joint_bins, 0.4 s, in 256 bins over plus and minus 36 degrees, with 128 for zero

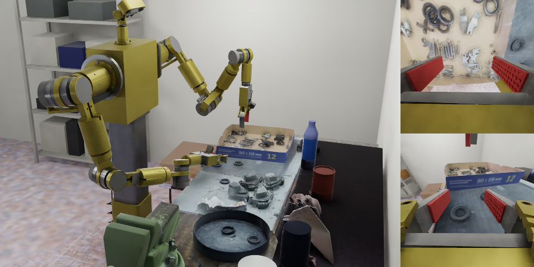R joints -80 96 -153 69 -99 19 -79, 354 203 51, 16 95 -28, 99 -16 0, 62. L joints -122 -83 108 -116 -26 143 -34, 405 439 132, -1 0 -100, 2 -100 0, 83. Camera 947 -1674 879, -32 88 -34, 94 34 0

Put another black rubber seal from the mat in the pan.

128 128 126 125 134 130 121 197 128 128 128 128 128 128 128 255
